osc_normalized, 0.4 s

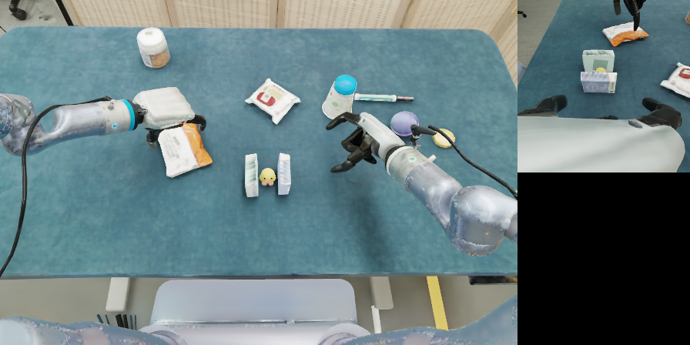R 393 -145 113, -2 85 -53, 100 3 0, 90, tips -18 81 126, -32 158 128, -32 79 86, -47 75 74, -63 69 70. L 455 173 52, 0 1 -100, 42 -91 -1, 95, tips 5 73 131, 20 156 136, 27 73 101, 42 71 88, 56 65 74. Camera -2 4 708, 49 -1 -87, 1 -100 2

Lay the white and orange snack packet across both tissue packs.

[0.000, 0.000, 0.000, 0.000, 0.000, 0.000, -0.89, 0.000, 0.000, 0.000, 0.000, 0.000, 0.000, 0.000, 0.000, 0.000, 0.000, 0.000, 0.000, 0.000, 0.000, 0.000, 0.009, 0.006, -0.043, 0.000, 0.000, 0.000, -0.78, 0.000, 0.000, 0.000, 0.000, 0.000, 0.000, 0.000, 0.000, 0.000, 0.000, 0.000, 0.000, 0.000, 0.000, 0.000]
